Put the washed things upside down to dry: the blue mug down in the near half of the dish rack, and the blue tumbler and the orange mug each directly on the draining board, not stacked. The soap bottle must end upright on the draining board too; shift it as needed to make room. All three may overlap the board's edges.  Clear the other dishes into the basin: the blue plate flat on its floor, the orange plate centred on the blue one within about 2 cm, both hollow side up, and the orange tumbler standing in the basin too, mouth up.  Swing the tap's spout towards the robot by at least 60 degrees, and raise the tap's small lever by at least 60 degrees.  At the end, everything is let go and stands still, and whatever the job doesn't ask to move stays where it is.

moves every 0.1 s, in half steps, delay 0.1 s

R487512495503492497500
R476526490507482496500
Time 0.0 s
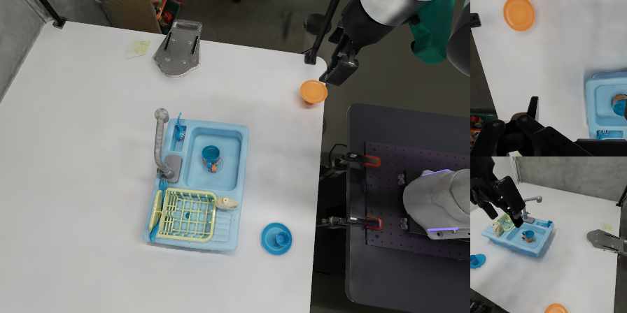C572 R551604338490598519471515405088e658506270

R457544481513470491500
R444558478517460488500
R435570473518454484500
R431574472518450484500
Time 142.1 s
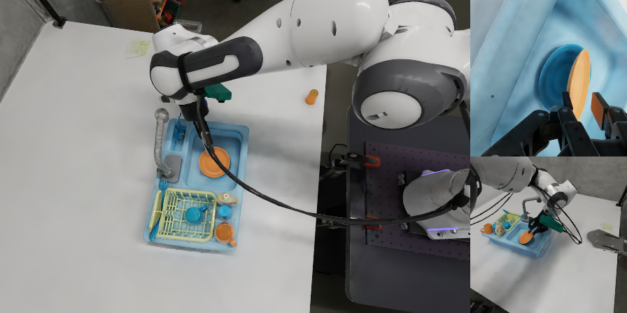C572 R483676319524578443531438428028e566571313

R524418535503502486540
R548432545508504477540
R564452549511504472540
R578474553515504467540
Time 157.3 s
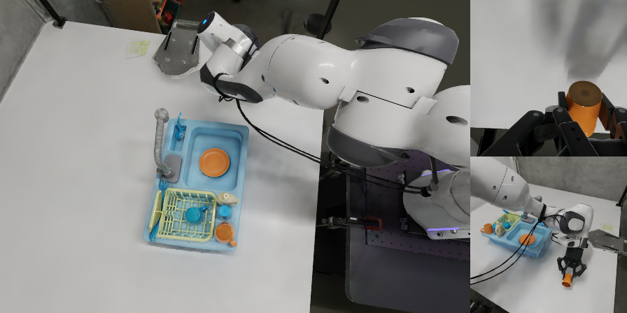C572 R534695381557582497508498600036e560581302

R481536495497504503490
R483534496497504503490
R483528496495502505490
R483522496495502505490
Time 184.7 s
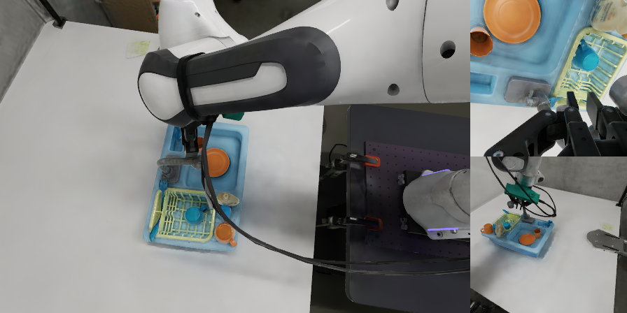C572 R475644301488591460523464410018e578528277

R503488495
R503488495
R503490497
R502494499
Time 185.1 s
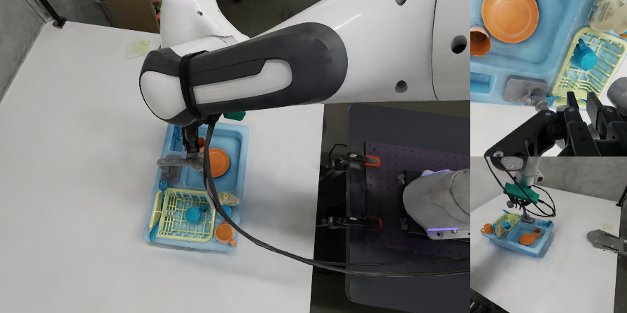C572 R475643300487591460523464410018e579527277

hold
hold
R498502501
R498502501
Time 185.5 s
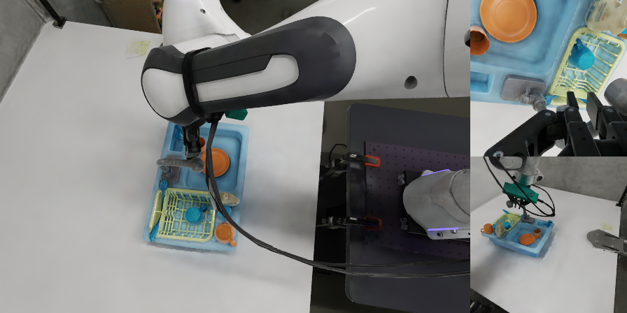C572 R476642300487591460524463410018e579527277

R498502501
R498502501
R498502501
R498502501
R498502501
R501502519
R503502536
R503508546487510501500
R500512548477520500500
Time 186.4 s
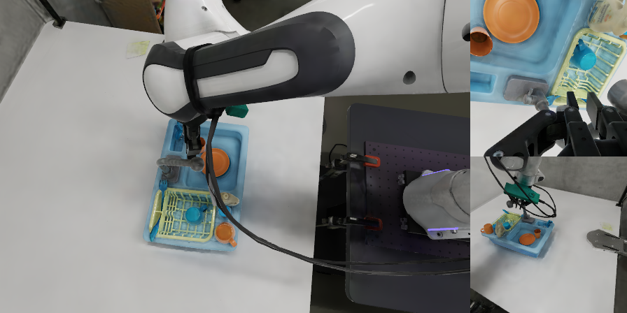C572 R476642303486590460523463410018e579527279

R496518534467526500500
R491524518461530498500
R484528506457530498500
R478528499455530497500
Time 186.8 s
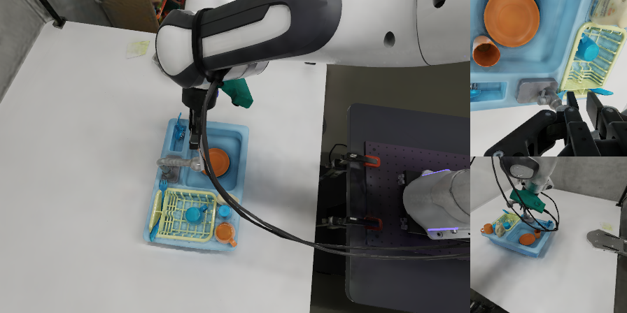C572 R477645308478583448509449415018e578529284

R474530498455530497500
R471530499454530495500
R469532500452528492500
R467534500451528490500
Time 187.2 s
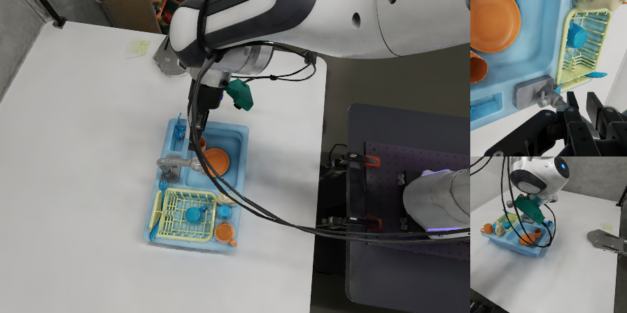C572 R476649308469570436497432427018e575534291

R464538503449526489500
R464540503448526487500
R464542505455520489500
R466538506466514489500
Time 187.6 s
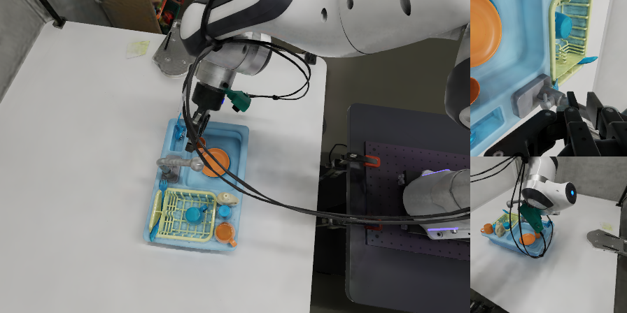C572 R473655309461554426486417446018e572542298

R468532504473508491500
R471524501477506492500
R474520498481504493500
R478520499481504493500
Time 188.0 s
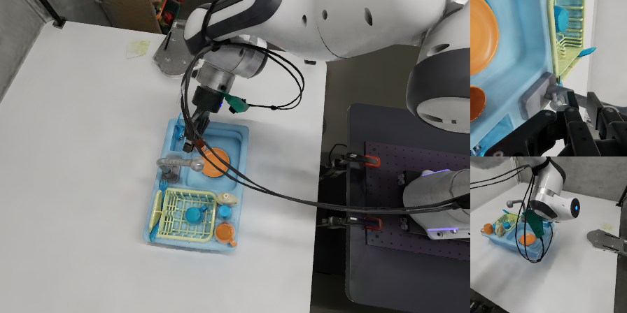C572 R470659310459549423483413454018e569548302

R480520499481504493500
R481520501481504493500
R485516500485502494500
R487512501489502493500
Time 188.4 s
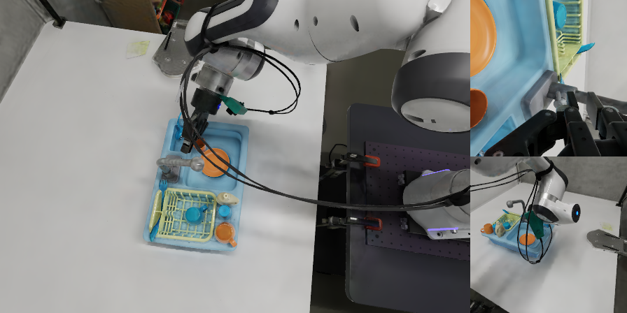C572 R469661310458546422481411458018e568551303

R490506498491500494500
R491504496491500494500
R491502496491500494500
R493504496491500496500
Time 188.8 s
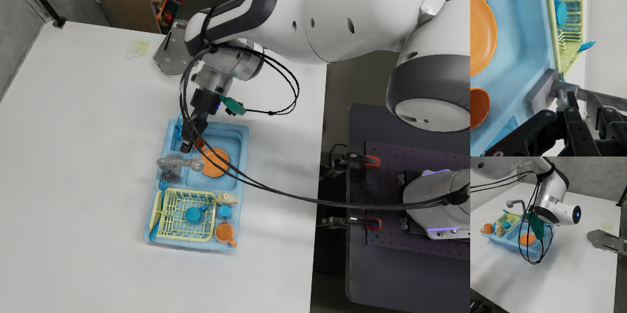C572 R468661310458545421480411459018e568553304

R494506499493500496500
R498506501
R500506502
hold
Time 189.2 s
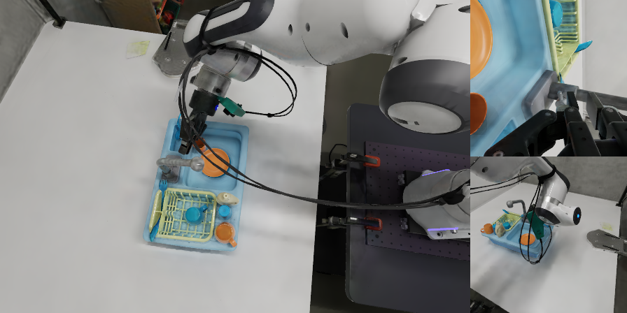C572 R468662309459543420479410462018e567555305

hold
hold
hold
hold
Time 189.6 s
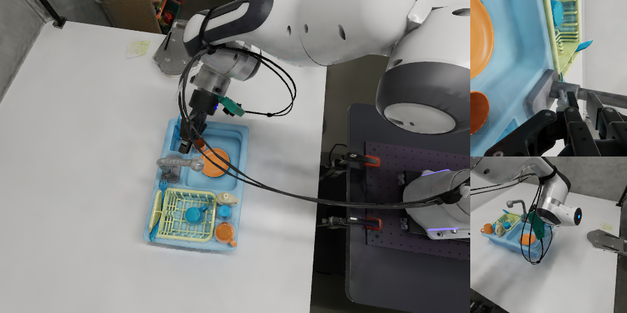C572 R467662310459543420479410463018e567556305

hold
hold
hold
hold
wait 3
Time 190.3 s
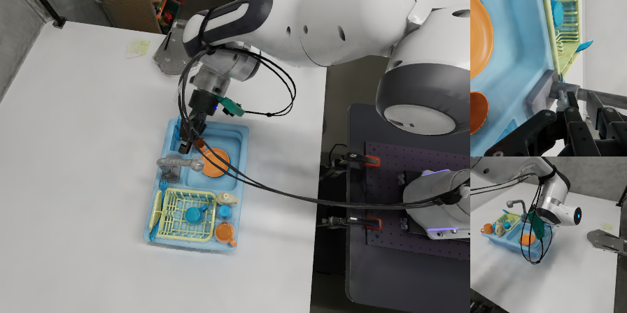C572 R467662310459543420479410462018e567556304

hold
R499508496
R495520488
R488532481
R485542478502498500500
R484542482
R481538485
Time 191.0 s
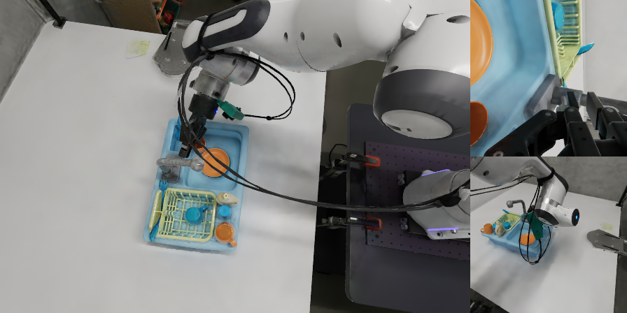C572 R468665306460543419478410463018e566557303

R478532488
R476528490
R477524492
R478522490505500505500
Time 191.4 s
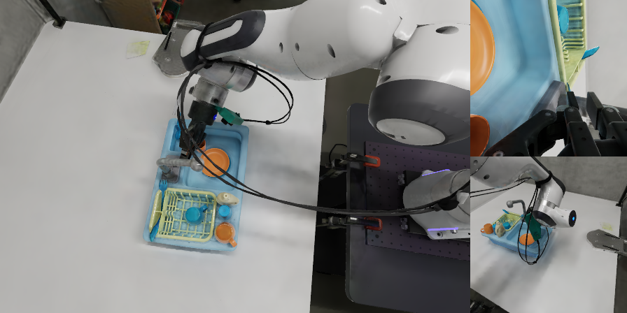C572 R467667304461543419478410463018e565558302

R478520488
R479520486
R480518489
R483518496
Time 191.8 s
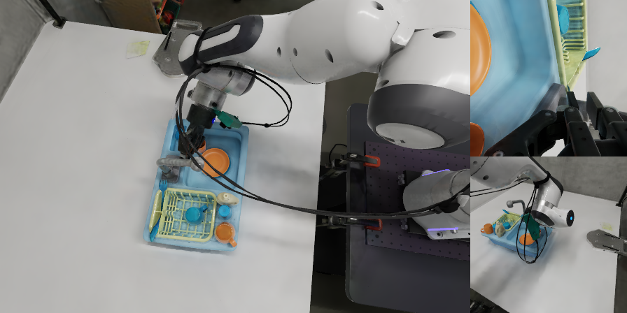C572 R466668301461543419478410463018e564559301

R485516500
R487514503
R486514505
R486514505
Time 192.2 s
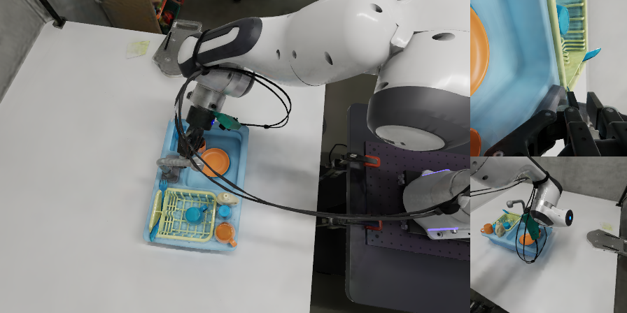C572 R465669301461544419478410462018e564559301

R487512503
R491508502
R495504505
R497500505
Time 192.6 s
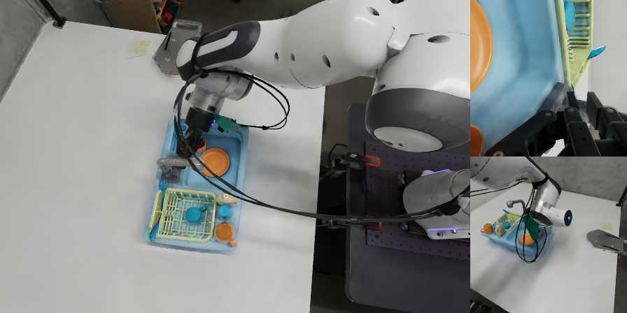C572 R464670301460544420480410461018e564560301

R499498504
hold
hold
R503498497
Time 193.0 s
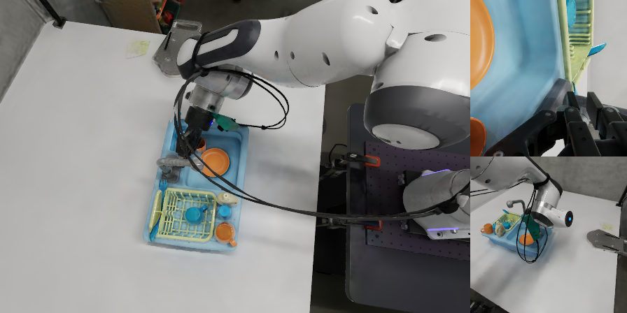C572 R463669301459544420480410461018e564560302

R503500497
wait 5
R501492496
R500486494
R498476493
R497466495
R495460497
R494456499
R490454499
R485454500
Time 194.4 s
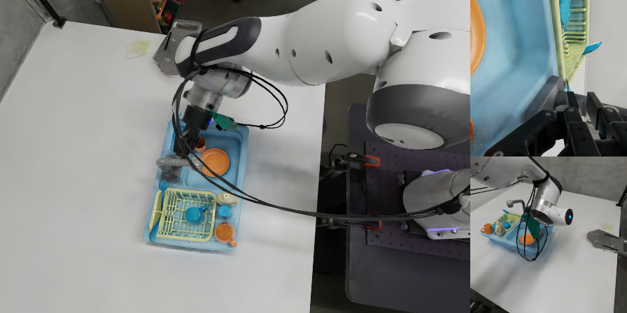C572 R462667302459543420481410461018e564559302

R488460499498500493500
R492468498498500493500
R497476495498500493500
R501480494
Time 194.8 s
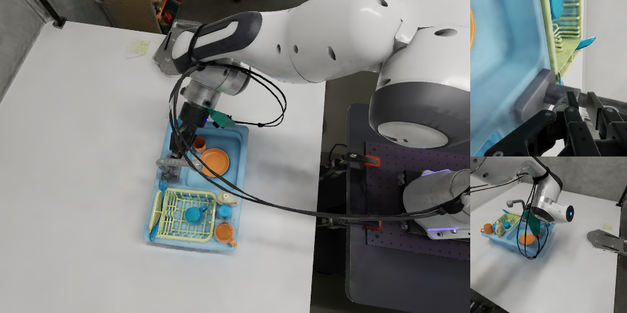C572 R460664302458543420481410461018e565559302

R501480494
R501480494
R501482494
R503486495
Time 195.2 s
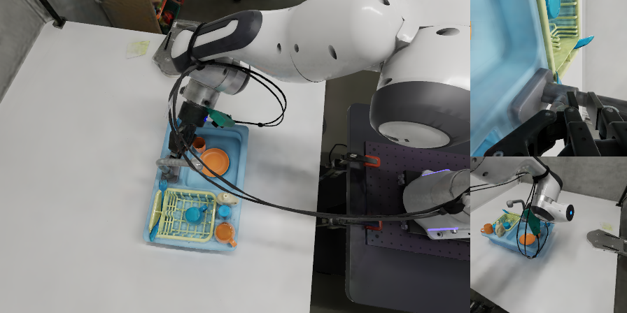C572 R460663302459543420479410462018e565558301

R505494497
R508504502
R509510504
R509510504
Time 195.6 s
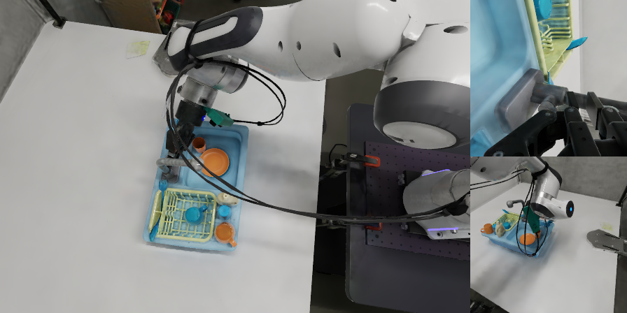C572 R460661301460544420479410462018e565557301

R508510502
R504508501
R502506499
hold
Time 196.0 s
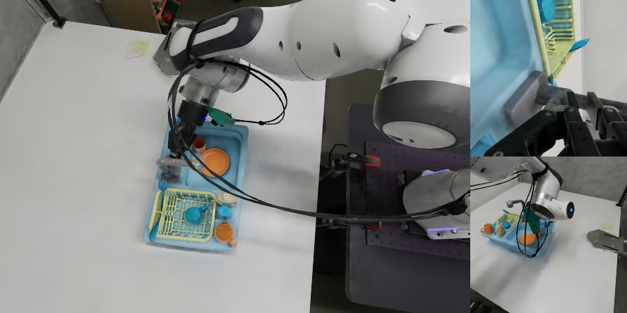C572 R461662301460544420478410462018e565557301

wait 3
R508496508
R520490519
R532464543
R542436564
R549404583501500504540
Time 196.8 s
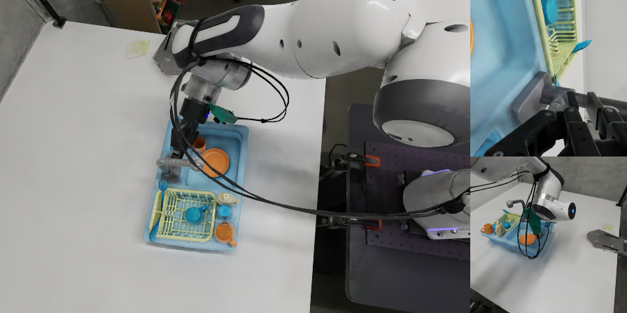C572 R464659307461545420478411461019e567554303

R553382592499500504540
R542406564499502504540
R527438534498502501540
R514472503498502500540
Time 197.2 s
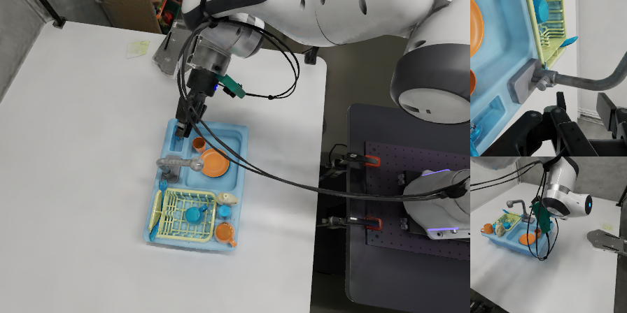C572 R469647318459544420480410461052e570550305

R507490489499500498540
R505496489499500498531
R502494492499500498522
R501490496500502498512
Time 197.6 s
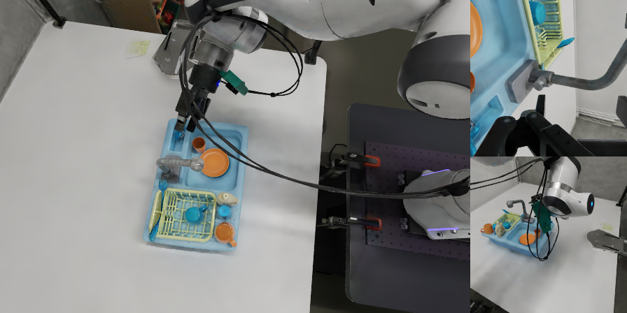C572 R470647317460544419480410461084e571548306

R500490498
R500490500
R500494500
R498500501
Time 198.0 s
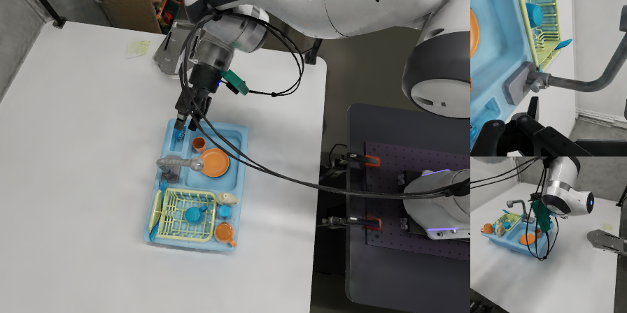C572 R471645317460544419479410462088e571547305

R497504503
R497508503
R497506503
R497504503
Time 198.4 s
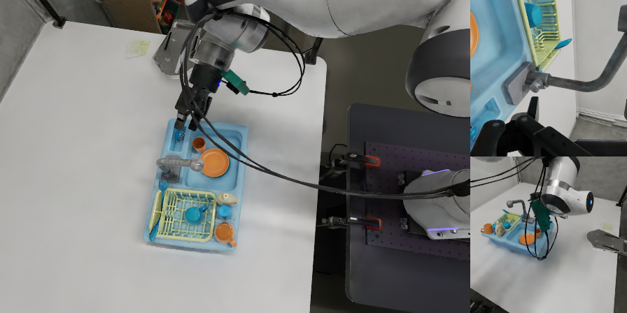C572 R471646317460544420479410461088e572546305

R497502503
hold
hold
hold
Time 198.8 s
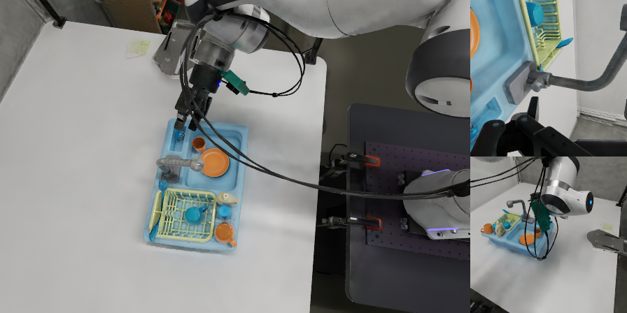C572 R470646317459544420479410461088e572546305

hold
hold
hold
hold
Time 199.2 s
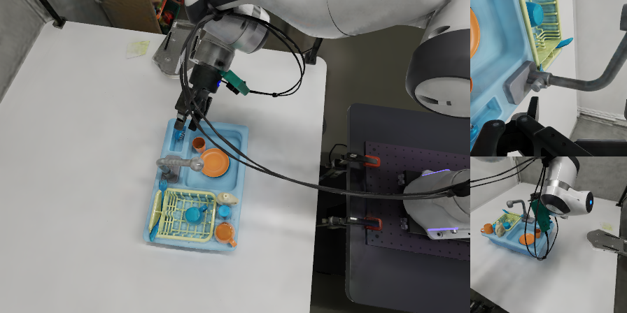C572 R470646317459544420479410461088e572546305

hold
hold
hold
hold
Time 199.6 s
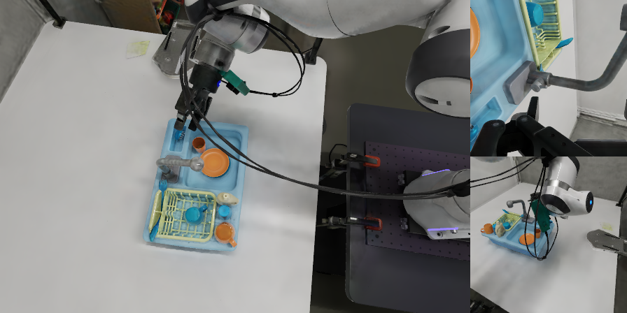C572 R470646317459544420479410461088e572546305

hold
hold
hold
hold
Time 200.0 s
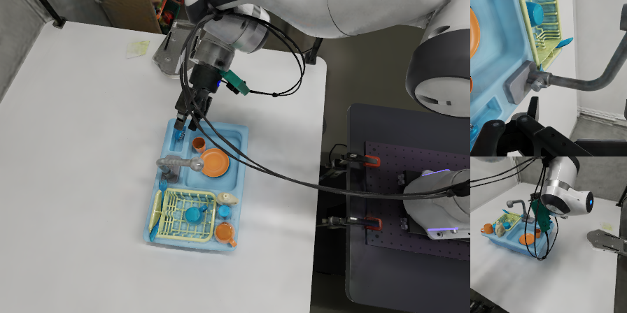C572 R470646317459544420479410461088e572546305

done
